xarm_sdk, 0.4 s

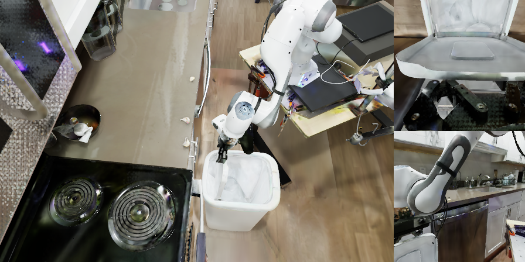R 595 266 -120, 15 -11 -98, 51 86 -2, 71. Camera 946 778 1001, -23 -50 -84, -90 43 0
arm.set_servo_cartesian([595.2, 266.5, -119.6, -179.0, 10.9, 149.7])
arm.set_gripper_position(687)

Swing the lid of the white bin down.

arm.set_servo_cartesian([493.8, 329.6, -151.8, -180.0, 7.5, 149.4])
arm.set_gripper_position(680)
